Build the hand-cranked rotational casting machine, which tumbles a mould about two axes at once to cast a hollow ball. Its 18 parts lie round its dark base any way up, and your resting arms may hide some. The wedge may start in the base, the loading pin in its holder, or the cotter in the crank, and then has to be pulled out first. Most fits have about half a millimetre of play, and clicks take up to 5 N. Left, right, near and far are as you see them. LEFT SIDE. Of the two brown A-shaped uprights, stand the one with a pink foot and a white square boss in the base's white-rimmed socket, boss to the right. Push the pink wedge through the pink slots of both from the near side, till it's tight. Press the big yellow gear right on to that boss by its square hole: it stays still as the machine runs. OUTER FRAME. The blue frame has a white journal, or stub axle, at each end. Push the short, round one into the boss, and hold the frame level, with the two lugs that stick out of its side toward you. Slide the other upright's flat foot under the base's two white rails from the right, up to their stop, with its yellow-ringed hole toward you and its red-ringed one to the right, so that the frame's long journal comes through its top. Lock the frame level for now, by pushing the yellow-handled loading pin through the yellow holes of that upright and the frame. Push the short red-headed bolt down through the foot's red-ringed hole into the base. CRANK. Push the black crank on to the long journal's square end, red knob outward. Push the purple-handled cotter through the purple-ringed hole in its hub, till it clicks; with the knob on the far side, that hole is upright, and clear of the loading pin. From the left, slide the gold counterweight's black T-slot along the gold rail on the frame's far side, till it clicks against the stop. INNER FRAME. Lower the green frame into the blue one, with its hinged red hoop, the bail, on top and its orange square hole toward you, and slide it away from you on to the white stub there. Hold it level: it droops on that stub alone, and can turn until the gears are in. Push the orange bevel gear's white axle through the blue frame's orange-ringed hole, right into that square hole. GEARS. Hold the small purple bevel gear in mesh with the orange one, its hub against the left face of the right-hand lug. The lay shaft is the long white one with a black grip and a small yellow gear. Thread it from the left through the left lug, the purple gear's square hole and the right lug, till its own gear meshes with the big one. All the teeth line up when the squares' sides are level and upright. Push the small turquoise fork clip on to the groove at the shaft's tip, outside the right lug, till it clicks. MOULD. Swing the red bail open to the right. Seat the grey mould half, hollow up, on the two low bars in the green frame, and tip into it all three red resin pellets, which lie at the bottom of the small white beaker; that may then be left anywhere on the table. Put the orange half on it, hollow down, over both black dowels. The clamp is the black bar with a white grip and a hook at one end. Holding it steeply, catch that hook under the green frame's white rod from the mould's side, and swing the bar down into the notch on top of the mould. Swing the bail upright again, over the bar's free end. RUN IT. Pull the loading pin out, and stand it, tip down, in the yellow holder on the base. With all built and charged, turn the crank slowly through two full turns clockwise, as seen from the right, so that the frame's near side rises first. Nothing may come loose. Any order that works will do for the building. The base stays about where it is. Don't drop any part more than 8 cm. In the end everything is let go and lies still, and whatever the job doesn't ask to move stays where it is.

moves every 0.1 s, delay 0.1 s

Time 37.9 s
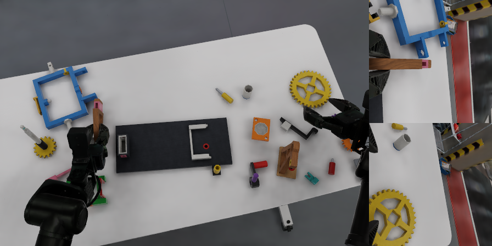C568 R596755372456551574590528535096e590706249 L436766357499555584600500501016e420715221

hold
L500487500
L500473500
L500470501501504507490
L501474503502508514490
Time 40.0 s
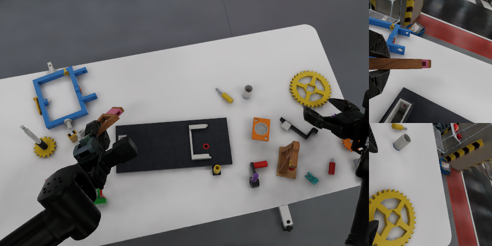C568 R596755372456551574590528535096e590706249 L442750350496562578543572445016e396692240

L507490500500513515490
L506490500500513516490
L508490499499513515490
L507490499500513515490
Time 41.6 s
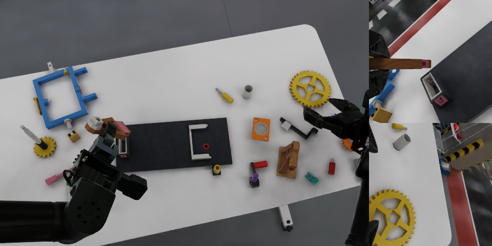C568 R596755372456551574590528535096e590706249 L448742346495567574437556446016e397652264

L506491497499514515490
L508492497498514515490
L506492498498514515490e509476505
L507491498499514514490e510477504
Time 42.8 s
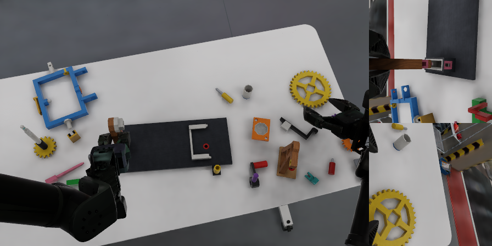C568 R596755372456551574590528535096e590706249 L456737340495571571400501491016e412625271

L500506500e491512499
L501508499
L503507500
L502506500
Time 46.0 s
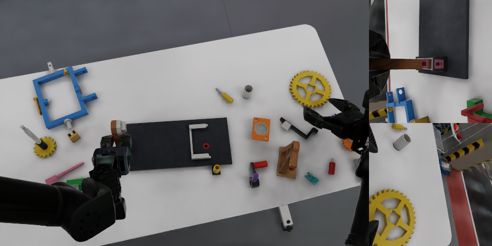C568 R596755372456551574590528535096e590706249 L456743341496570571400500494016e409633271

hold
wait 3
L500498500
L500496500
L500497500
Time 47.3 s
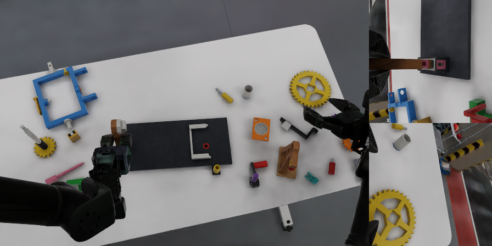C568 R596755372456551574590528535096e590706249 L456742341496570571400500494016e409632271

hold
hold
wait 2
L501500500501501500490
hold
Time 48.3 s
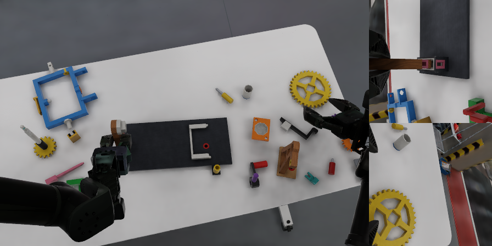C568 R596755372456551574590528535096e590706249 L456742341497570571400500495016e409632271

L500503501
L500503501
L500503501
L500505500
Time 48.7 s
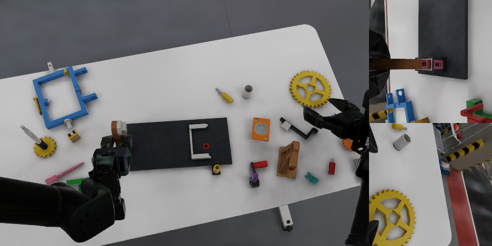C568 R596755372456551574590528535096e590706249 L456743341497570571400500495016e409633271

L500507500
L501506500
L501506500
L501507500e497510500
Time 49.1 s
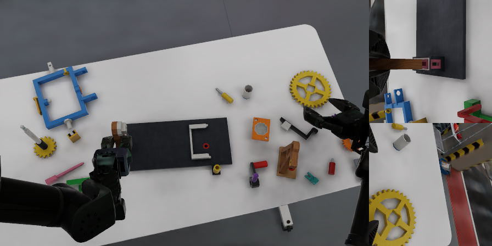C568 R596755372456551574590528535096e590706249 L456745341496570571400500495016e409635272

L501506499e496509499
L500507500500499501490
L500508500
L500506500
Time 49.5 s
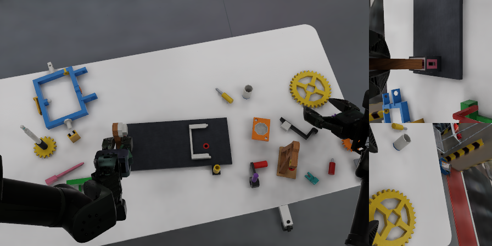C568 R596755372456551574590528535096e590706249 L456748341496570571400500495016e409638272

L500506500
L500507500
L500506500
L500506499e496508499
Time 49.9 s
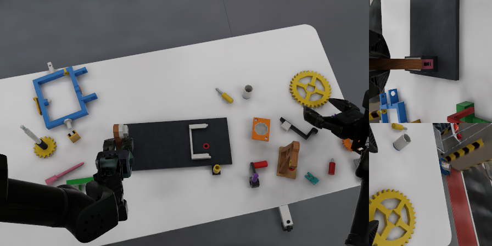C568 R596755372456551574590528535096e590706249 L456750341495570571400499494016e410640273

L500507499e496509499
L500505500
L500500500
L500500500
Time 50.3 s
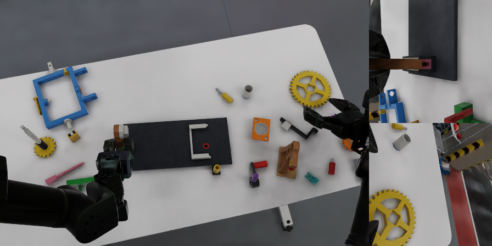C568 R596755372456551574590528535096e590706249 L456751341495570572400499494016e409642272

hold
hold
hold
L500500500500500500514
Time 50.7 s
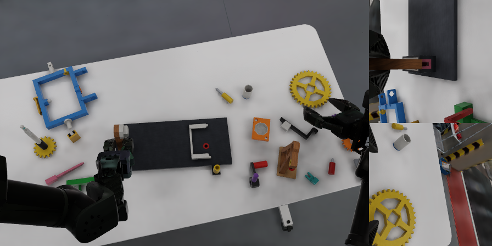C568 R596755372456551574590528535096e590706249 L456751341495570571400499494016e409641272

L500500500500500500514
L500500500500500500512
L500500500500500500505
hold
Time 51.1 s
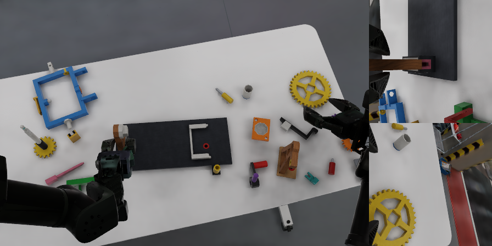C568 R596755372456551574590528535096e590706249 L456751341495570571400499494028e409641272

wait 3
L500498498
L500496496
L500494495
L500494495
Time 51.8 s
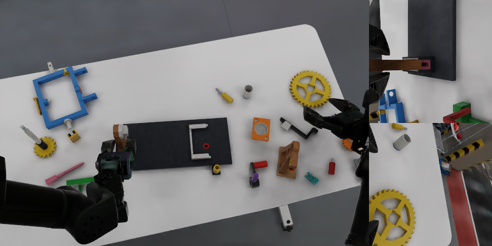C568 R596755372456551574590528535096e590706249 L456750340496570571400499494028e409641272

L499492492
L499490490
L500485486
L501482483
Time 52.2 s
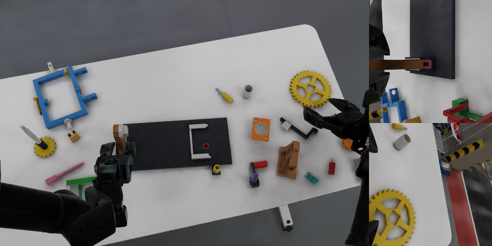C568 R596755372456551574590528535096e590706249 L456747336495570571400499494028e407638271

L501485486
L500490490
L499495495
L499498499
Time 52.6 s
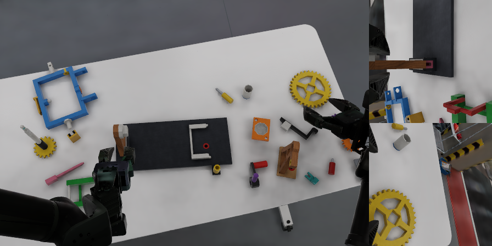C568 R596755372456551574590528535096e590706249 L457742331496570571400499494028e405635269

hold
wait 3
L487503496499503501505
L476506492498507501505
L466508490496510502500
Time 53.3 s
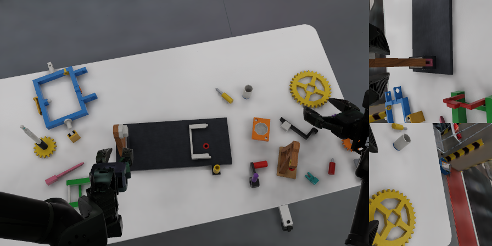C568 R596755372456551574590528535096e590706249 L454742330498571571400499498031e403633267

L463507490496512502500
L469504494497509502500
L468505493497510503500
L468505493497515502500e472493471
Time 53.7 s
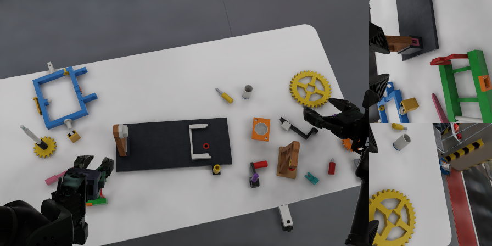C568 R596755372456551574590528535096e590706249 L443745326509575566401498515033e394627259

L461507492496516503500e469497466
L462505494497515502500
L465504495498516501500
L464506494498516502500e481504476
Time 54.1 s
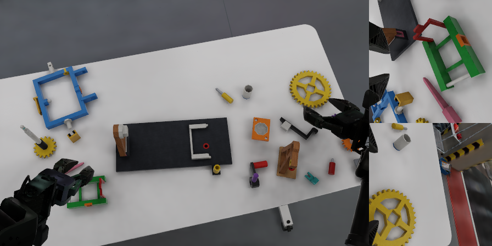C568 R596755372456551574590528535096e590706249 L431748321524578558408498540033e385625248

L463507493499516502500e479510474
L465505495499515500500
L464506494499515500500
L463507494500516500500e486518482
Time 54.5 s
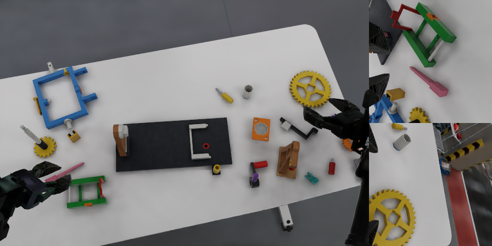C568 R596755372456551574590528535096e590706249 L419750317537579548422499562033e379628240

L462510492501516500500e484525480
L463509493501513499500
L474506496500509499500
L478508497500507500500
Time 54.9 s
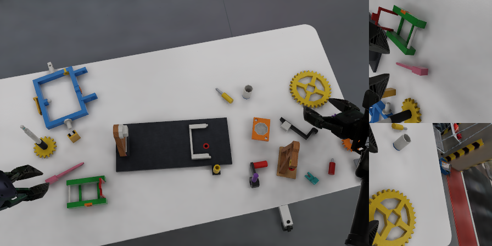C568 R596755372456551574590528535096e590706249 L405753313548579539438500578033e375635234

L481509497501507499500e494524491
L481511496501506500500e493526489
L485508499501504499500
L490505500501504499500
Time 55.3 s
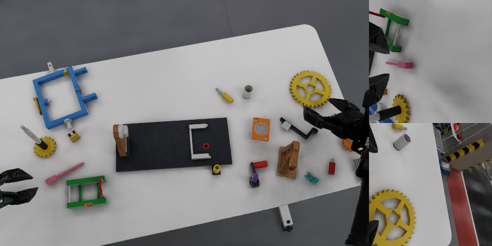C568 R596755372456551574590528535096e590706249 L398757311552578534446500584033e373642232

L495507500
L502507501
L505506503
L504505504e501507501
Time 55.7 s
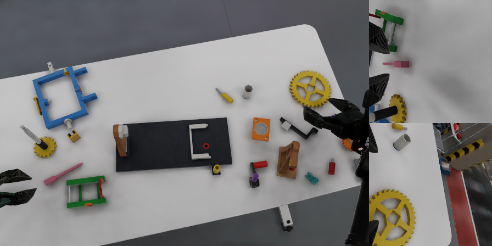C568 R596755372456551574590528535096e590706249 L397759311554578533448500585033e374645233

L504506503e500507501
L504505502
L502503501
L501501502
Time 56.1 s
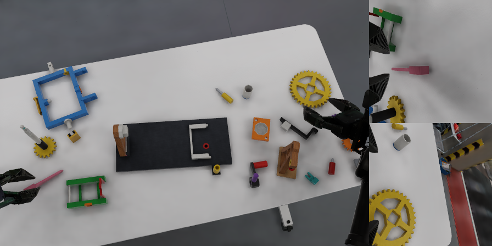C568 R596755372456551574590528535096e590706249 L398761312554578533448500585033e374647234

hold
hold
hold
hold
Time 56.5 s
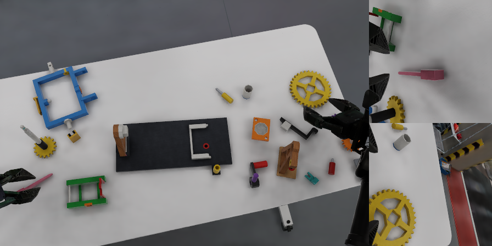C568 R596755372456551574590528535096e590706249 L398761312554578533448500585033e374647234

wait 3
L488497495
L476495489
L466494485500498500500
L465494485500497500500
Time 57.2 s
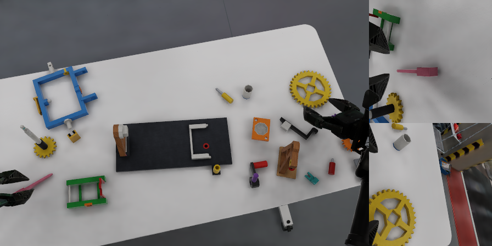C568 R596755372456551574590528535096e590706249 L393760310554577533448500585033e373648232

L466494485
L479496491
L481499493499498501500
L482500492
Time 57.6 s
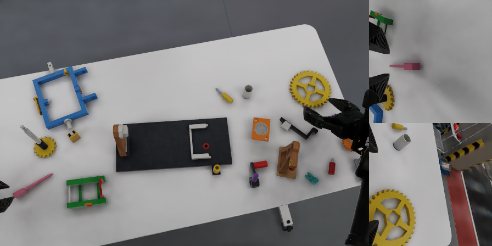C568 R596755372456551574590528535096e590706249 L382758305553577535445500584033e372648227

L480500491
L484501492500499500500
L487501494
L495504497
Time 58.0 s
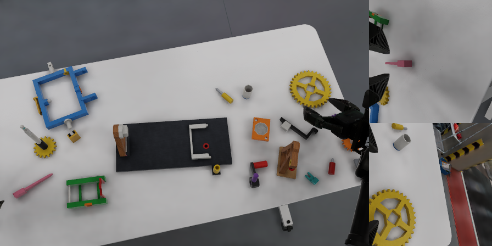C568 R596755372456551574590528535096e590706249 L375757302552577535444500583033e371650225

L501506500
L505506502
L504506502
L504506502
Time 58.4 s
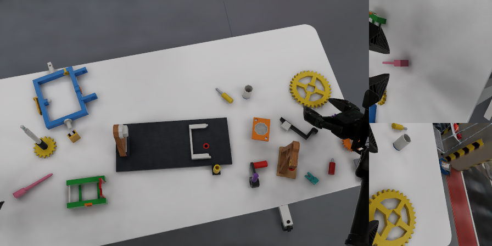C568 R596755372456551574590528535096e590706249 L376759302552577536444500583033e372651226

L504506502
L502503501
hold
hold
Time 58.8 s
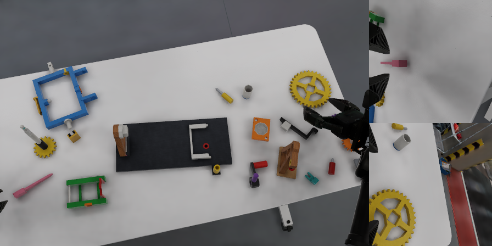C568 R596755372456551574590528535096e590706249 L377761303552577535444500583033e372652228

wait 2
L506508503
L511515506
L513517505
L508513503
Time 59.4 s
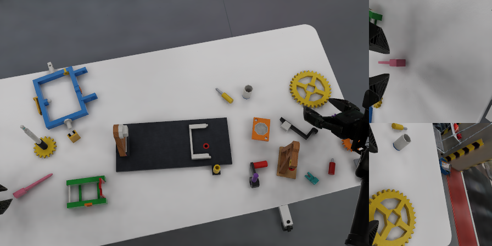C568 R596755372456551574590528535096e590706249 L379765305552577536444500583033e373654230

L506510502
L505509503
L504506502
L503505502
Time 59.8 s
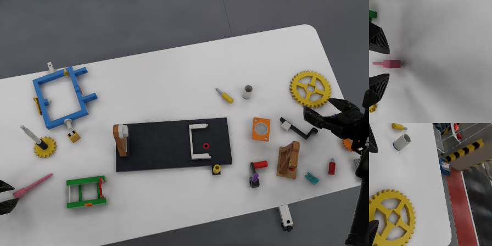C568 R596755372456551574590528535096e590706249 L382768306552577535444500583033e375656233

L503505503
L504506503
L504505502
L503505501
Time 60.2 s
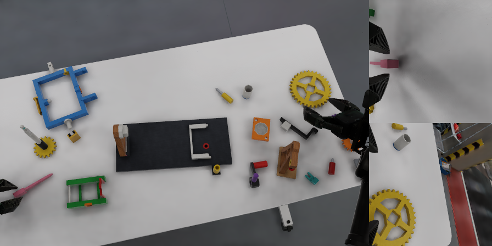C568 R596755372456551574590528535096e590706249 L383770307552577535444500583033e376658235

L503504501
L501503501
hold
L500500500500500500472
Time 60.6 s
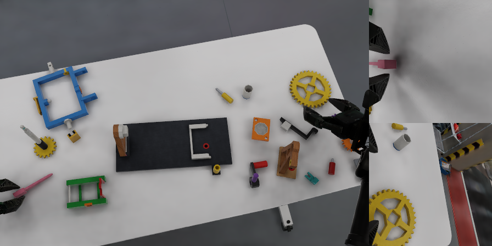C568 R596755372456551574590528535096e590706249 L384772308552577536444500583033e376659236

L501500500500501500472
L501500500500501500480
L500500500500500500492
L500500499500500500492
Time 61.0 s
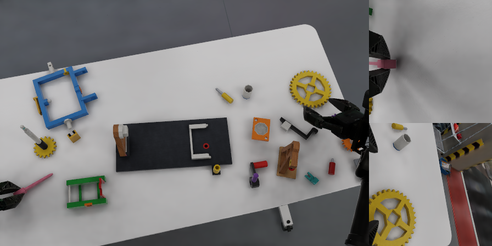C568 R596755372456551574590528535096e590706249 L384772308552577535444500583014e376658235

L500500499500500500492
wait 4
L500487500
L500473500
L508458503500495500490
L519450502500491500490
L535451502501488500490
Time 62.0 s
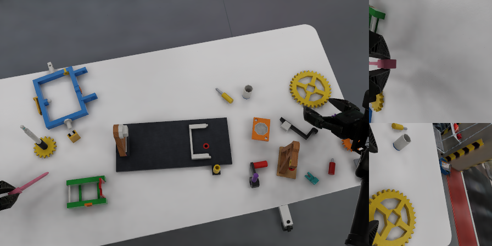C568 R596755372456551574590528535096e590706249 L385762306549579536440501580014e372650227

L544456502502486500490e488498436
L547468500502488499490e493516446
L544477504503489499490
L540484501502490500490
